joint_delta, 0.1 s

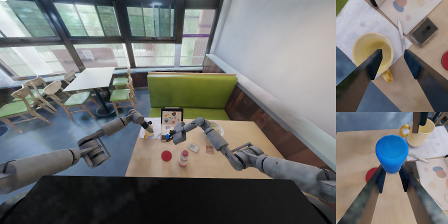R joints -54 94 68 -54 47 74 -70, 479 -2 145, 5 64 -77, 100 -9 -1, 24. L joints -130 -96 140 -53 -28 64 4, 593 160 110, 26 -26 -93, -72 -69 -1, 43. Torso joints 311. Base. Camera 57 1 843, 73 0 -68, 1 -100 1

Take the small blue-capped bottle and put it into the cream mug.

R500501500499500500502489 L519539503376482549513509 B500500500
